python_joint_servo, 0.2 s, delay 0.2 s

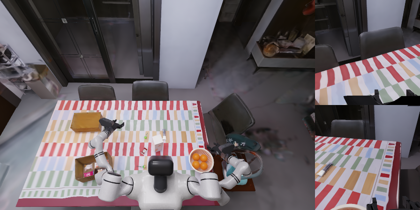R joints -3 111 -34 -84 -116 -92 110, 323 -410 146, 69 30 -65, 35 -94 -6, 58. L joints -19 -113 51 77 130 67 -126, 506 321 172, 76 -28 -59, -37 -93 -3, 62. Camera -111 26 1373, 55 -1 -84, 0 -100 1
right.servo_j([-0.061, 1.931, -0.589, -1.458, -2.023, -1.600, 1.924])
right.gripper.move(0.058)
left.servo_j([-0.340, -1.966, 0.896, 1.352, 2.269, 1.166, -2.199])
left.gripper.move(0.062)

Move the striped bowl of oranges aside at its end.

right.servo_j([-0.042, 1.852, -0.648, -1.563, -2.152, -1.736, 2.215])
right.gripper.move(0.050)
left.servo_j([-0.271, -1.770, 0.927, 1.389, 2.059, 1.423, -2.110])
left.gripper.move(0.054)
